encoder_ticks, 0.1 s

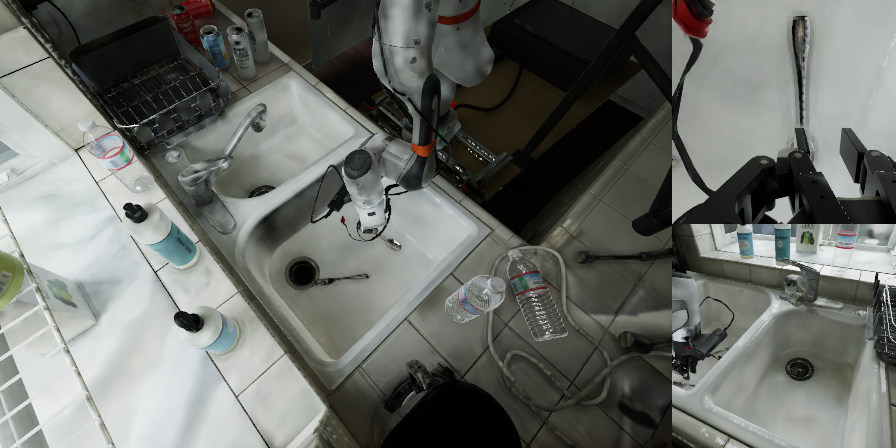R joints -4 18 23 -148 8 156 -92, 352 165 -164, -22 12 -97, -96 -22 19, 30. Camera 737 434 723, -28 -36 -89, -78 62 0
2003,2258,2307,361,2135,3824,1001,30

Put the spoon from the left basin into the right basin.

2011,2300,2298,380,2116,3848,995,30
